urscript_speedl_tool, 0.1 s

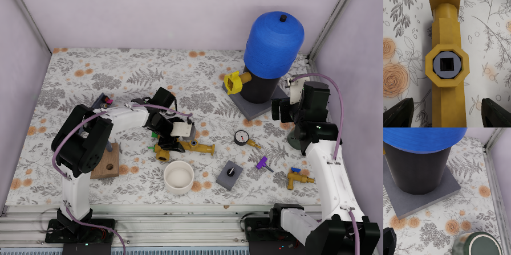R 340 714 505, 14 58 80, 97 -25 1, 93. L 9 912 453, 62 77 -11, -18 1 -98, 58. Camera 956, 3 87 49, 100 -4 0

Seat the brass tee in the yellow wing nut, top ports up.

speedl(in_tool([0.000, 0.000, 0.000, 0.00, 0.00, 0.00]), a=5) # right
rq_move(0) # right
speedl(in_tool([-0.003, 0.004, 0.016, 0.00, 0.00, 0.00]), a=5) # left
rq_move(97) # left
